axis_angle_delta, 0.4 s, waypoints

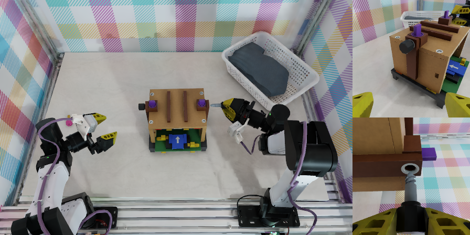R 346 -175 171, 50 87 0, 0 0 100, 23. L 259 225 190, 59 -79 -20, -80 -60 -1, 69. Camera -159 -6 967, 50 1 -87, -1 -100 -1

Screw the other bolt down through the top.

right position: -0.1 0.9 0.1; rotation: 0.24 -0.73 0.64 0.4; gripper: 0.0
left position: 0.0 0.0 0.0; rotation: 0.07 0.85 0.52 0.1; gripper: 6.9
